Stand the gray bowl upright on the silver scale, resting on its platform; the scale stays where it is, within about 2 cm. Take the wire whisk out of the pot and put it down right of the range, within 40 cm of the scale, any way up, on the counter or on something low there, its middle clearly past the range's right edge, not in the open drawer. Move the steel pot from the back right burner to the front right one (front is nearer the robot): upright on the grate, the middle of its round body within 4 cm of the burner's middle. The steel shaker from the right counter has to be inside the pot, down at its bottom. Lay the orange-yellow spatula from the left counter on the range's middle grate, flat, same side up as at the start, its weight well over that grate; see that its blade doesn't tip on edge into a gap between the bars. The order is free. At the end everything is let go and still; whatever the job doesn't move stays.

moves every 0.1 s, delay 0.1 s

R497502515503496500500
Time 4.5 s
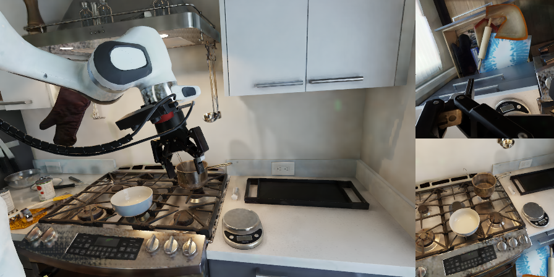C514 R482558383522596482417528549089e370479325

R495505530506492500500
R494506535507491499500
R492508541508489500500
R492508544509488500500
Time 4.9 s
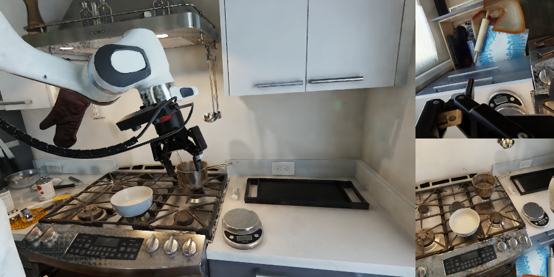C514 R481558390524596487415527545089e371478325

R492508547510488500500
R492508549510487500500
R491509549510487500500
R492509549510487500500
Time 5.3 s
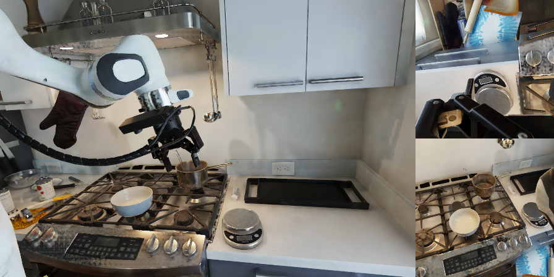C514 R478561403525597498411524538089e373478325

R492509549510487500500
R492508549510487500500
R492508548510488500500
R493508548510488500500
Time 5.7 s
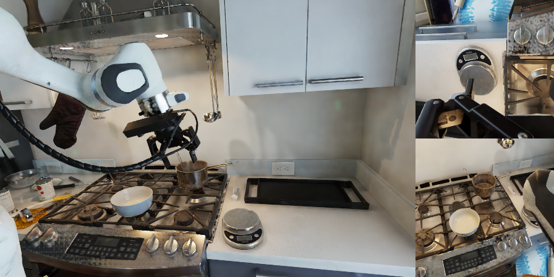C514 R475563418525596510407522529089e377477326

R493509548509488500500
R494509547509488500500
R494509548509488500460
R494508549509489500460
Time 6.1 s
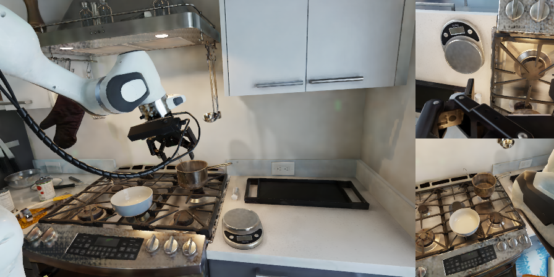C514 R472565432524595521404520520087e381476329

R495507548509489500460
R496507549508489500460
R497506550508489500468
R498505551508489500477
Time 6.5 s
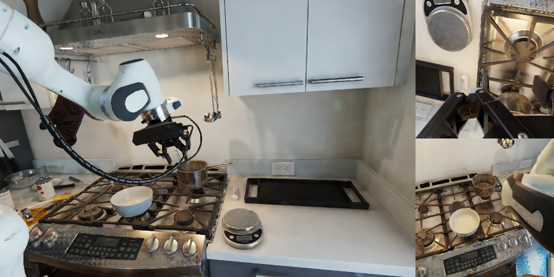C514 R468568446522592531402519512052e386475334

R499505552507490500487
R499506552507490499500
R499506552507490499500
R499506552507490499500
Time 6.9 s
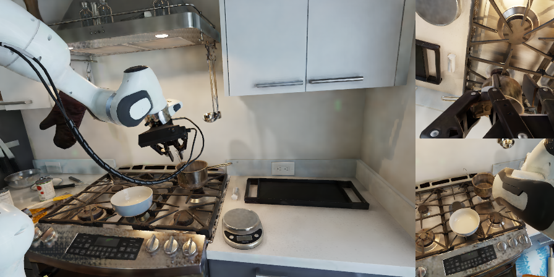C514 R465570460518590540402518504033e391474342

R499506553507490499500
R500505552507491498500
R500506553507491498500
R500506553507491498500
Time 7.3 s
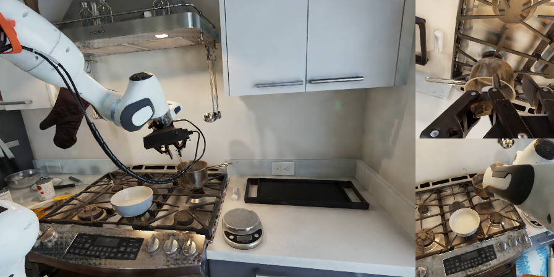C514 R462572474513587548402517496033e395475351

R501506553506491498500
R501506554506492497500
R501506555506492497500
R501506555506492497500
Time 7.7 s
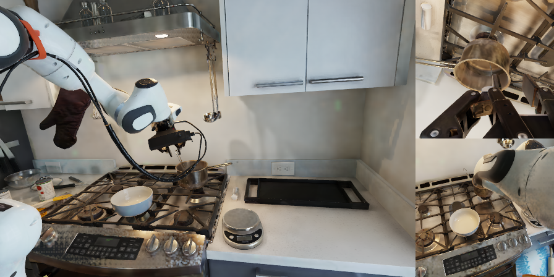C514 R459574488509584554402518489033e397477362

R500506555506492497500
R499506556507492497500
R498506556507493497500
R498507557506493497500
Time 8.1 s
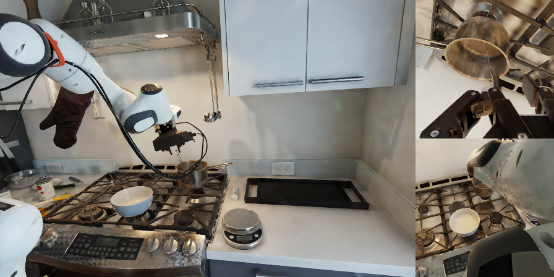C514 R457576502505580559403519483033e398480373

R499507557506493497500
R500506556506493498500
R501506556506494498500
R501507557506494498500
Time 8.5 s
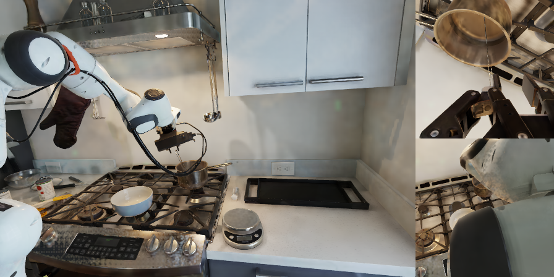C514 R454579516502578563405521477033e399485384

R500507555506494499500
R501505542505495499500
R502504538505496499500
R502502534505496500500
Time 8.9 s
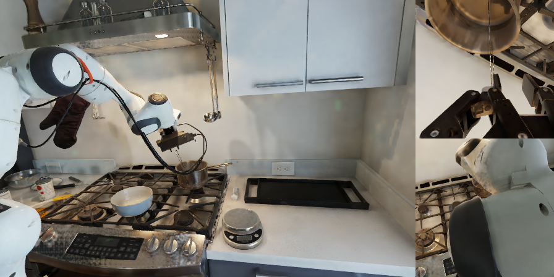C514 R452581529500575566406523474033e401491392

R501500533504496500500
R500500529504496500500
R500501526503496500500
R500501522503496500500
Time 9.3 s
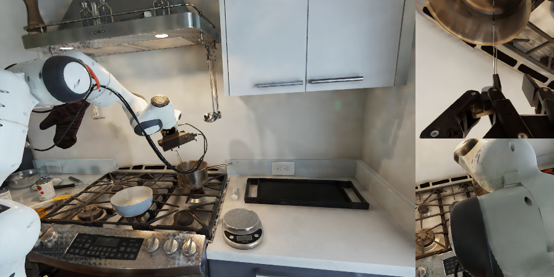C514 R451582536499573568407524472033e403495397

R500501519503497500500
R500500517503497500500
R500500516502497500500
R500499516502497500500
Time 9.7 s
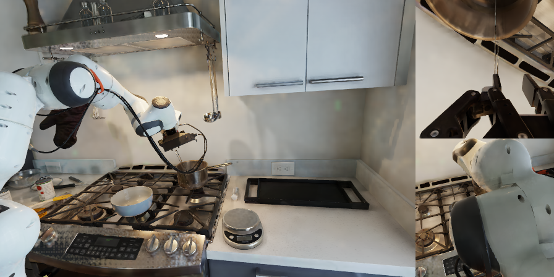C514 R451583540498572569408525471033e403498399

R501499514502497500500
R501500511502497500500
R501500508
R501499506
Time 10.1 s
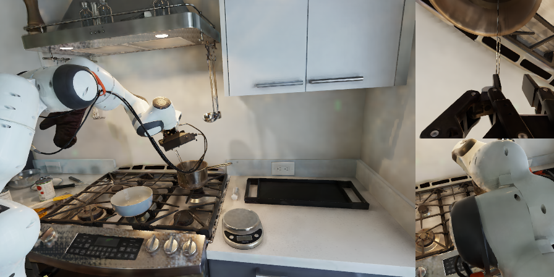C514 R450583543498572570408526471033e404499401

R501499506
R501498505
R501499504
R501499503
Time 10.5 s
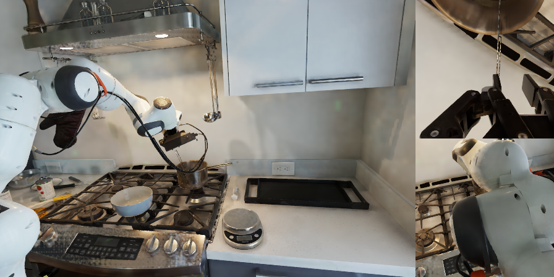C514 R451583544497571570408526470033e404500401

hold
hold
hold
hold
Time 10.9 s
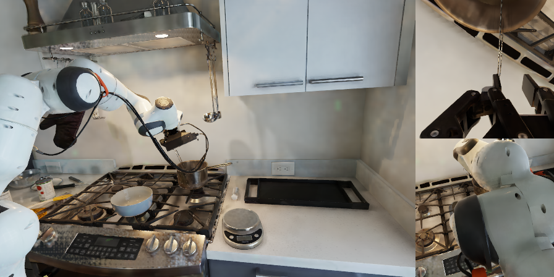C514 R451582544496571570408526469033e405501402

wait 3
R500508506
R500516512499500500500
R500527522498500500500
R500535529497500499500
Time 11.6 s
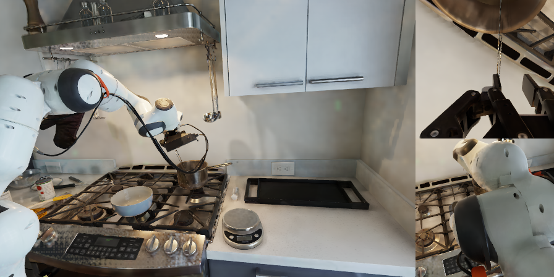C514 R450584545496571570409525469033e405502403

R501537533497500499500
R502539536497501499500
R503538538497501499500
R504532534498502498500
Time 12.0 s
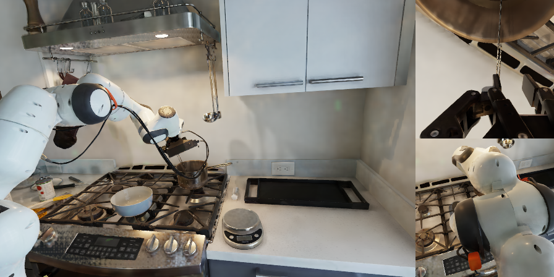C514 R450595553494573569409525466033e407512410

R504529533498502498500
R503527531498502498500
R502521527
R502516523
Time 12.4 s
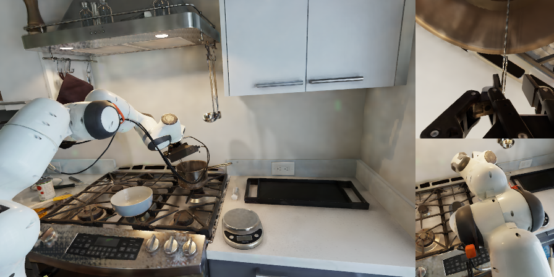C514 R450604561494573568409524466033e408523416

R502510516
R503504510
R502501506499502499466
R502500504499502499466
